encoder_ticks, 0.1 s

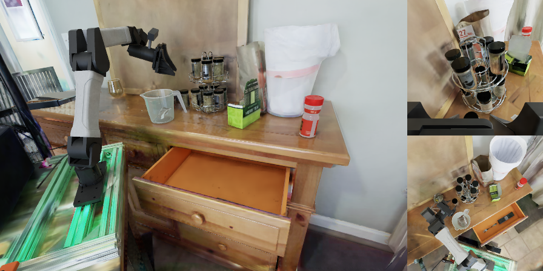R joints 59 120 122 -59 65 66, 364 344 187, 90 -26 -35, -34 -92 -20, 52. Camera 207 -587 340, 25 85 -47, 95 -32 -7
2721,3418,3442,1381,2784,2798,52

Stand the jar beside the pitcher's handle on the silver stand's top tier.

2758,3512,3539,1359,2858,2785,52
